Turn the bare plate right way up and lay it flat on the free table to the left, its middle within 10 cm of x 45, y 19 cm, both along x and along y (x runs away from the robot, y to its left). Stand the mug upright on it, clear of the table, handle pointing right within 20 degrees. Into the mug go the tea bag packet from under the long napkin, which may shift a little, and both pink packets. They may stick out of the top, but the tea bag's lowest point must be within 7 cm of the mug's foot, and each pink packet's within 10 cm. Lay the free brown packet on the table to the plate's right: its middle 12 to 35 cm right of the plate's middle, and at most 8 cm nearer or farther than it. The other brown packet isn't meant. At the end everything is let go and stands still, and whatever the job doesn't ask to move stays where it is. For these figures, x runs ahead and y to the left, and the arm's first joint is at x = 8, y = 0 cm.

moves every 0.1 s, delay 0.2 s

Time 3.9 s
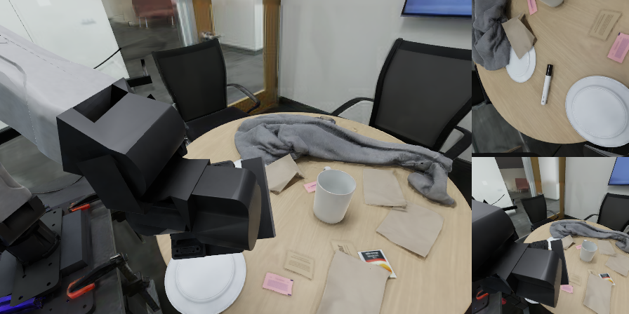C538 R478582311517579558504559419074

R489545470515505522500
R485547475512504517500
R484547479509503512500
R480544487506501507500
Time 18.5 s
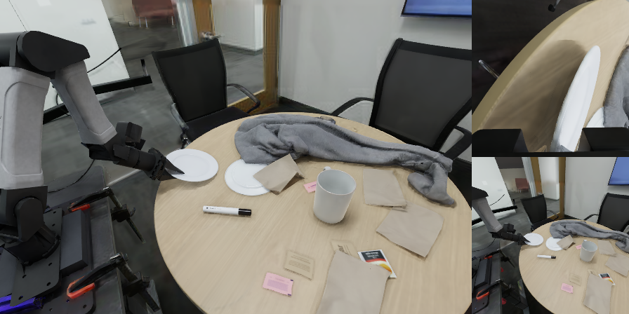C538 R445625390553572544555431546016

hold
hold
R501499501501501499509
R501498502
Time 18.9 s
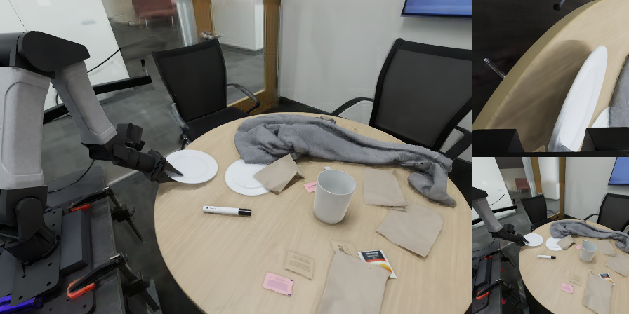C538 R444627389552574542557433548019

R502498502501501499517
R503495503502500499516
R505489507505501496509
R503489507506501496500
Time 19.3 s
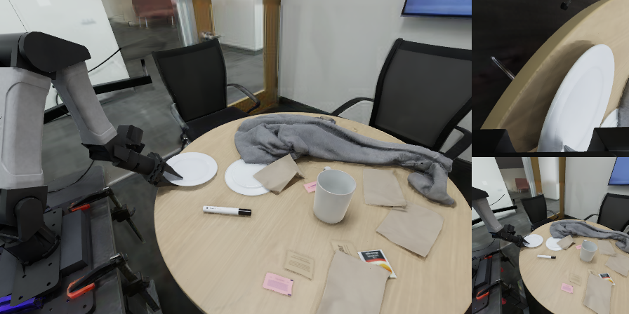C538 R443629387550577540558436550030

R500488502506501496500
R499488497507501496500
R496488492505501496500
R494487488504501496500
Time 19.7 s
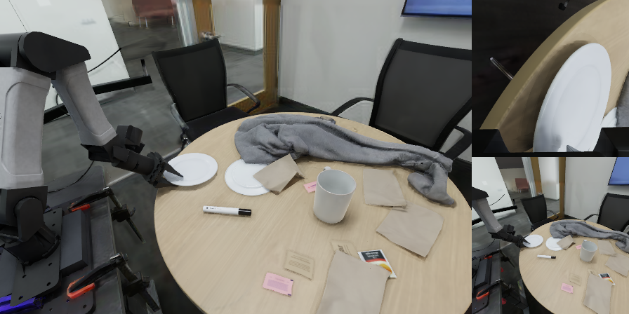C538 R443628387550576541558435549034

R494482485501501497500
R495477483499501497500
R500463485498500497500
R505450492499500495500
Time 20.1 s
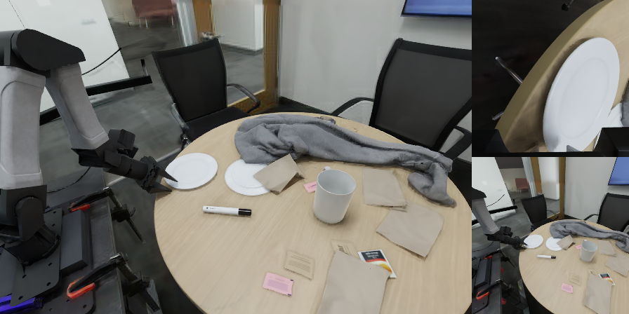C538 R439628380548578540559438551035

R514434507505499494500
R522426518509497493500
R534427517509497494500
R544431511508497494500
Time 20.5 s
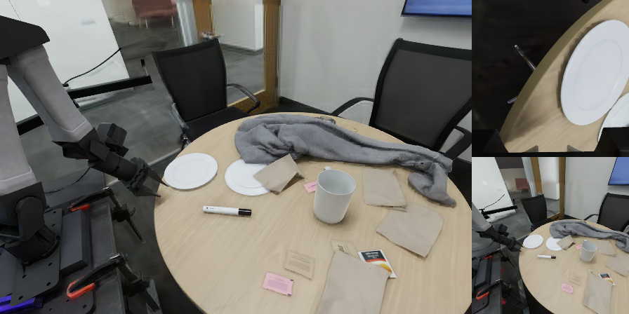C538 R436619371544584532561446558035

R556442508505498496500
R563449509504498496500
R575453506503499496500
R583452502503499496500
